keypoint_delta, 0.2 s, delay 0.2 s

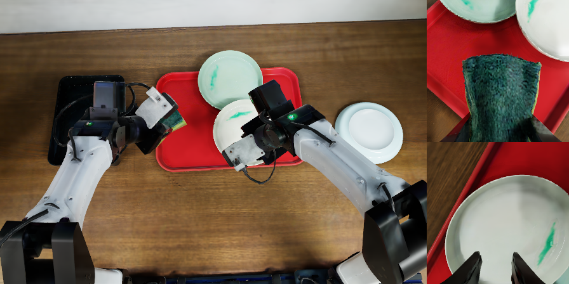R 87 799 304, -27 94 21, -55 -33 77, 23. L -125 768 340, 48 77 42, 67 -1 -75, 36. Camera 901, -1 93 36, 100 1 0

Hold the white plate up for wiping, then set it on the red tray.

R526493554482498470520511497 L500500500493500507507500492
